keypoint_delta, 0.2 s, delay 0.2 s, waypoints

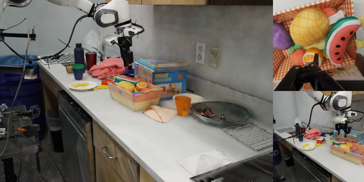R -45 326 1445, 10 99 8, -34 -4 94, 66. Camera 508, 0 30 95, 100 0 0

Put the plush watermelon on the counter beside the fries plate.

R532553512477506520495490514
